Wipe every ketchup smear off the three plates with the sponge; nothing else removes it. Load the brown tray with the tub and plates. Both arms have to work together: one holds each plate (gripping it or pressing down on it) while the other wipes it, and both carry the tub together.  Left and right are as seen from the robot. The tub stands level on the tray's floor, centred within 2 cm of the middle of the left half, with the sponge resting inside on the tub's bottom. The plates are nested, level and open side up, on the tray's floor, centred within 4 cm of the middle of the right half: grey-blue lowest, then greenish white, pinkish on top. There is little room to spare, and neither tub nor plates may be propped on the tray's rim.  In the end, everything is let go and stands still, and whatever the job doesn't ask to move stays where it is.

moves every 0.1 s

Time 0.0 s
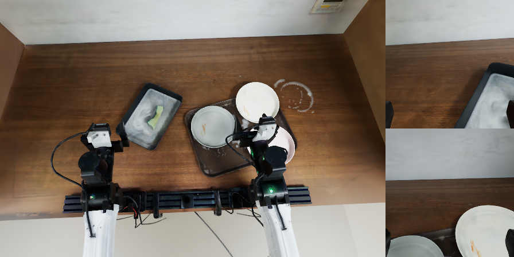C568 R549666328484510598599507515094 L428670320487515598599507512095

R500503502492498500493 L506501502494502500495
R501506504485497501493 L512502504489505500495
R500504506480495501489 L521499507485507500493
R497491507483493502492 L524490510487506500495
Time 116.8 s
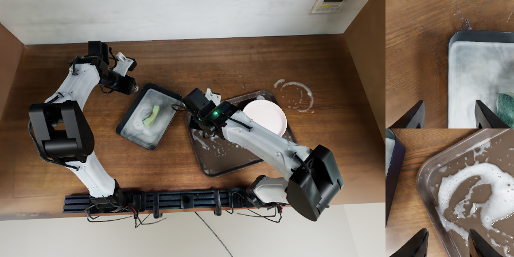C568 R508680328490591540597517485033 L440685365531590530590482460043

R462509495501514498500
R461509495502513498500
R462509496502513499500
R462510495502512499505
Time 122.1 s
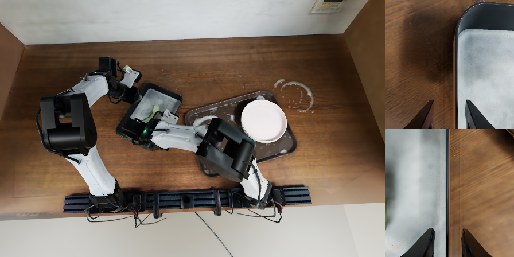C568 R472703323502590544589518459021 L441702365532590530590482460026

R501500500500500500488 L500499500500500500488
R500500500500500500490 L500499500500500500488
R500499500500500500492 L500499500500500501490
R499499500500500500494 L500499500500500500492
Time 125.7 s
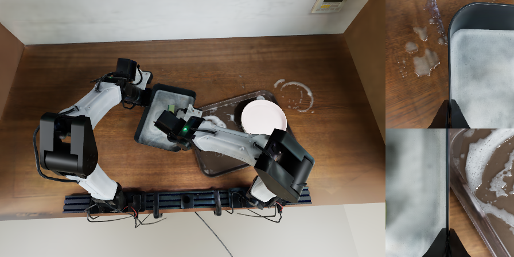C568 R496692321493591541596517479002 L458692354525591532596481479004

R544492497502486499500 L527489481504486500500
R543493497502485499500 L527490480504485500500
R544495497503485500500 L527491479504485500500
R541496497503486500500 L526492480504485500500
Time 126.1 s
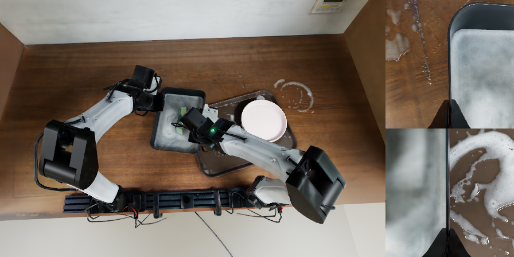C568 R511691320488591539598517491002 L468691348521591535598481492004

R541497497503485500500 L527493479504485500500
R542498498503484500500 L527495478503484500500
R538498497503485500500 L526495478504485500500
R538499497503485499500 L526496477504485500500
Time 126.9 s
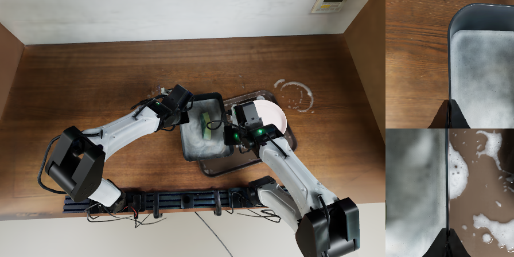C568 R536691319477591534597518517002 L488690336510591541597481517004

R528503497503488500500 L522501481502489501500
R524504497503490500500 L520502485502491501500
R519503498504492499500 L516501488502492500500
R515503498503493499500 L513501489502493500500
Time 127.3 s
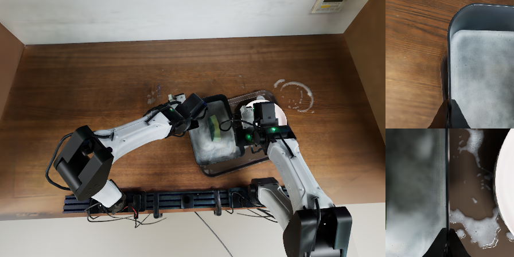C568 R544692319474591533595518525002 L495691332507590542595481525004

R512503498503494499500 L511501491502494500500
R510503498503495500500 L509501492502495500500
R508505498502495500500 L507502493501496501500
R507506498502495500500 L506504492501496501500
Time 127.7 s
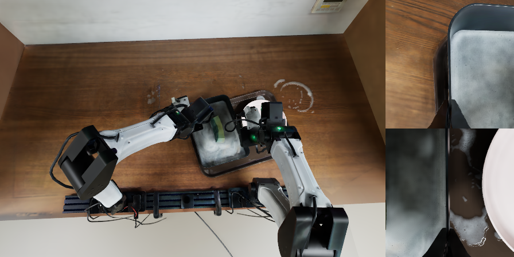C568 R547692319473591533594518529002 L497692330505590543594481529004

R507507498502496500500 L506505492501496500500
R506506498502496500500 L506505493501496500500
R504505498502497500500 L503503494501497501500
R502503499502497500500 L501502496
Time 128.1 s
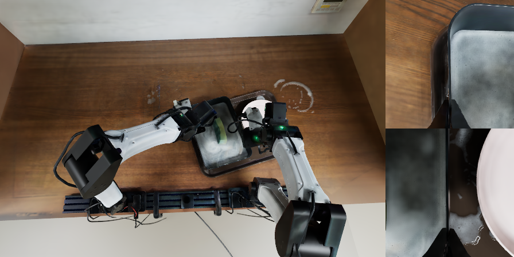C568 R549694319472591531593518531002 L499693329504590542593481531004

R501502499502498500500 L500500498
hold
hold
L500500498
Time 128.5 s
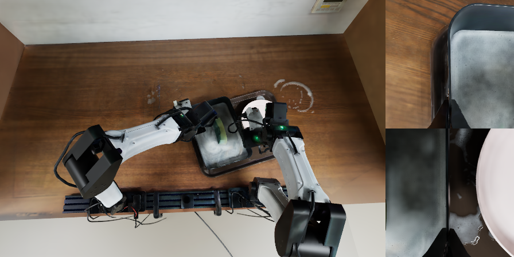C568 R549694319472591531593518531002 L499693328504590543593481532004

hold
hold
hold
hold
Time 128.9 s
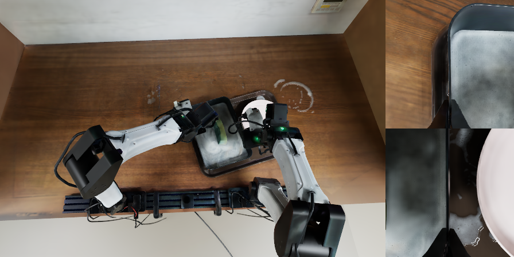C568 R549694319471590532593519532002 L499693328503590543593482532004

hold
hold
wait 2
R500504499 L500504500
R500508498500501499500 L500509500500501500500
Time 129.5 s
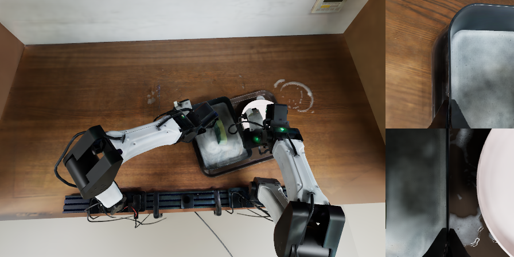C568 R549695319471590533593518532002 L499693328502590544593482532004

R500513497 L500514500
R501516497 L500517499
R501512497 L500513499
R501511497 L500512499
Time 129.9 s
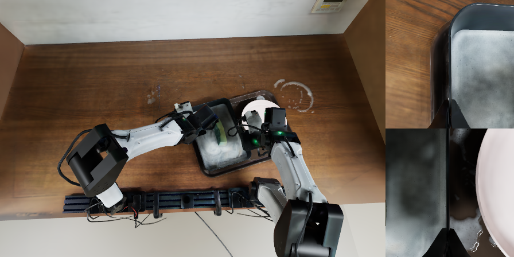C568 R550698319472589535593517532002 L499697328503590544593482532004

R500512498 L500513498
R500514498497502500500 L500514498
R500511497497502501500 L499511498
R500510496497502501500 L499510498
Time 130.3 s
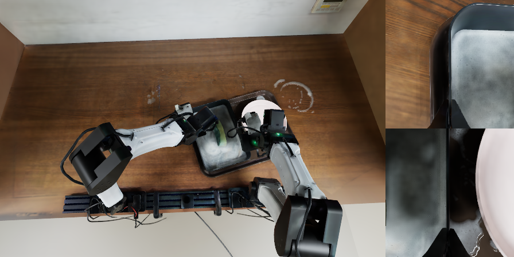C568 R550701319472589535593516532002 L499700328502589545593482532004

R500511496497502500500 L499511497
R500512496497501500500 L499512496
R500511496497501501500 L499511496
R500508496497501501500 L499509497
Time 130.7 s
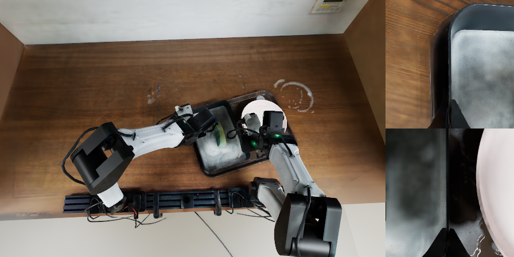C568 R550702319472589536593516532002 L499701328503589545593481531004

R499508495497501500500 L498508497
R499507495497501500500 L498508497
R500507495497501500500 L499508497
R500507495496501500500 L499507497
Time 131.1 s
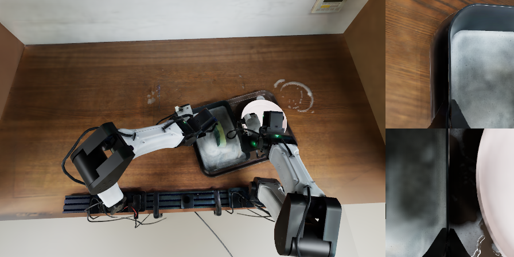C568 R550702319472589536593516532002 L499701328503589545593481531004

R500507495496501500500 L499507497
R500506496497501500500 L499506497
R500506496497501500500 L499506497
R500506495497501500500 L499506496
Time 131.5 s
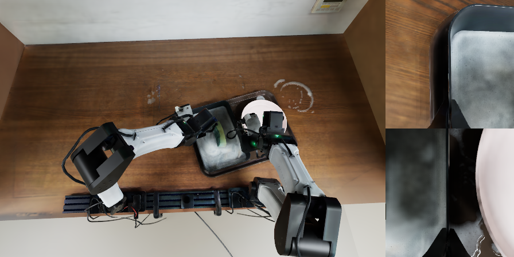C568 R550702319472589536593516532002 L500702328503589545593481531004

R500506495497501500500 L499506496
R500506496497501500500 L499506496
R500506496497501500500 L498505496
R500506496497501501500 L498505496
R500506496497501501500 L499505496
R500506496497501500500 L499505496
R499505496 L499505496
R500505496 L499505496
R500505496497501501517 L499505496498501501516
R500506496497501501517 L499505497498501501516
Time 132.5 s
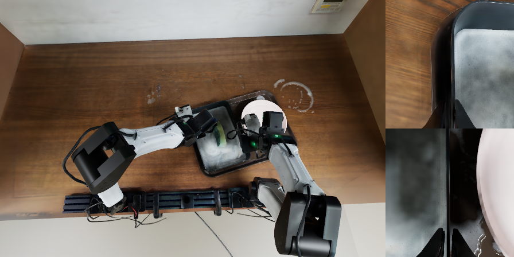C568 R550704318472590534593517531013 L499703328502589545593482531013

R500504497498501500511 L500502498498501500510
R500498502 L501498499
R500497503 L501498499
R501497503 L502498499
R501490503 L501491498
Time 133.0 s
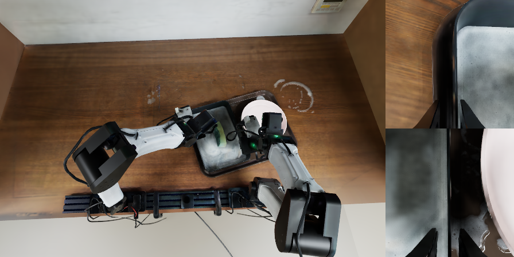C568 R550705317472590532593518531018 L499703328502590545593482531018

R501483503 L501484498
R502469505 L501469499
R504455512504500500500 L501456500
R505446515506500500500 L505440505504501495500
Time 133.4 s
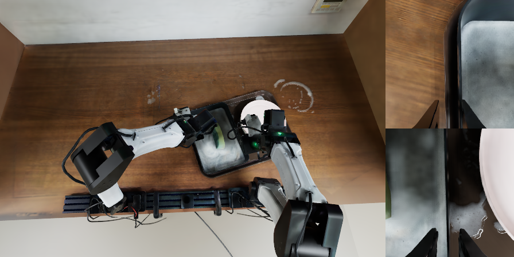C568 R550698315472592529594519530018 L496701324498593538594489531019

R504444514506500500500 L508429510507500493500
R507450513506500500500 L507429512508500492500
R509456513506500500500 L506434512509500492500
R518461514505499500538 L494440508508500492538
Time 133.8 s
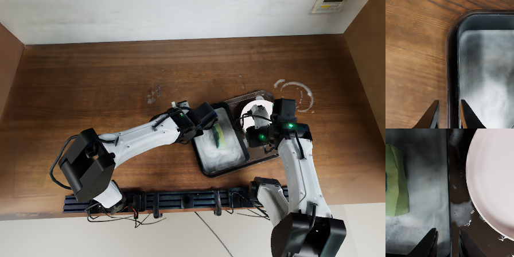C568 R552684317474591531594518528029 L495689323498593537594490531029

R526462516504498501538 L483442505508500493538
R523471515504497501540 L484449506508500493540
R514480512505495501539 L489459506507500493538
R506486508504495501526 L493471504505501495525
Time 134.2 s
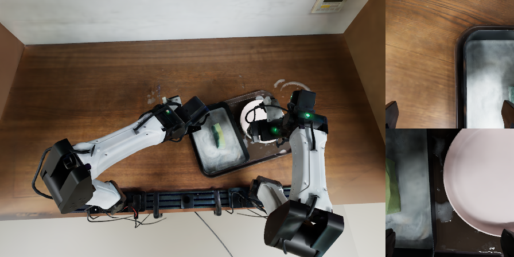C568 R560678320474591532595517528090 L490680323500592540594487532090

R505487507503496501508 L493476502505501496507
R506487508503497502500 L492476502505501496500
R507487508503498502500 L491477501505500496500
R505488507503498502500 L492478502504500496500
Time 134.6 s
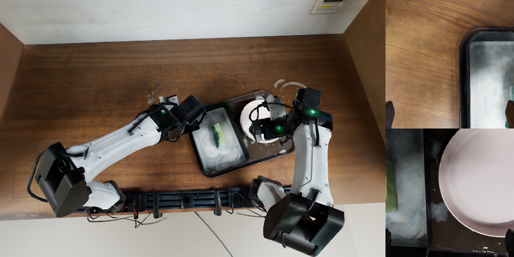C568 R562677321474591531594517529094 L488678323501592540594486531094

R502489506503498501500 L495480502504500496500
R501490505503499501500 L496481503504500496500
R500490505503499502500 L497482502504500497500
R500490505503499502500 L497482503504500497500
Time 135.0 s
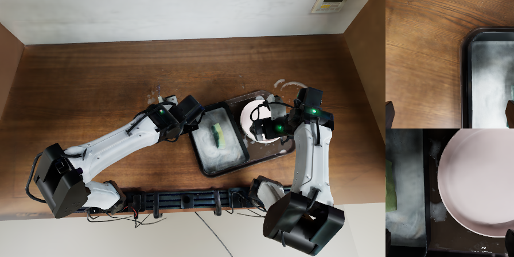C568 R562677321473591532594517530094 L487678322501592540594486531094

R500490505503499502500 L498481503505500496500
R500492504 L498481503505500496500
R499496502 L498484503504500497500
L499491503
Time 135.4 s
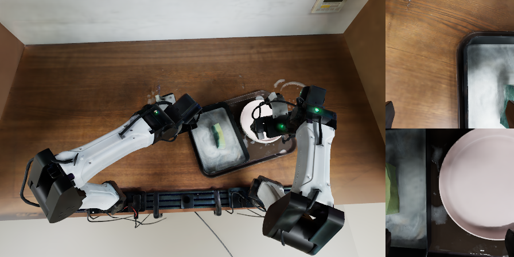C568 R562674322472590534593518531094 L487674323503590543594482530094

L500496502
L501497502
L501497502
L501497502
L501497502
L501497502
L501497502
L501497502
L501497502
L501497502
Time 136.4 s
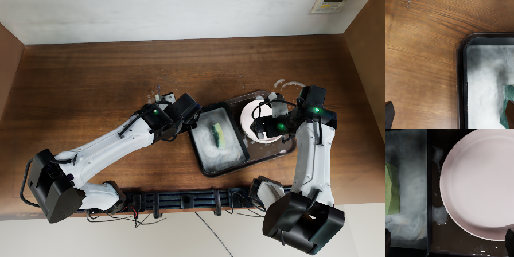C568 R562674322472590534593518531094 L487674323504590543594482530094

hold
hold
hold
hold
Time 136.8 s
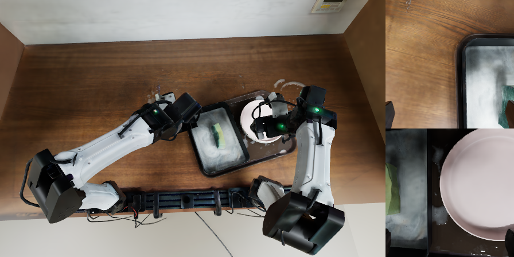C568 R562674322472590534593518531094 L487673323504590543594482530094

hold
hold
hold
hold
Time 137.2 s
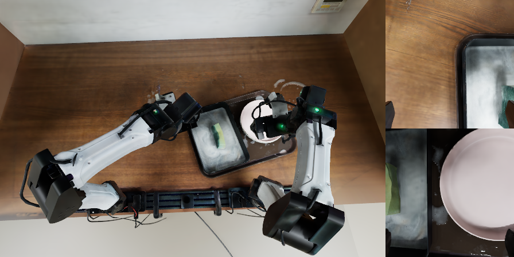C568 R562674322472590534593518531094 L487673323504590543594482530094

hold
hold
hold
hold
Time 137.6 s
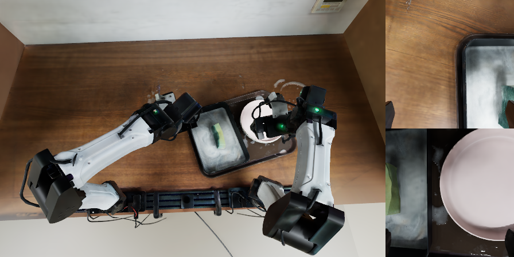C568 R562674322472590534593518531094 L487673323504590543594482530094

hold
hold
hold
hold
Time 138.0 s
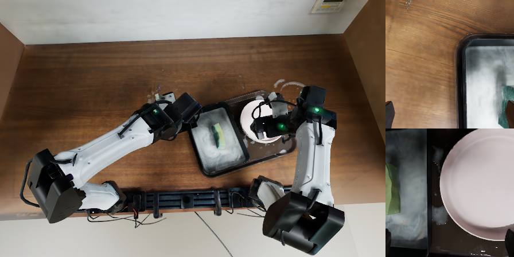C568 R562674322472590534593518531094 L487673323504590543594482530094

done
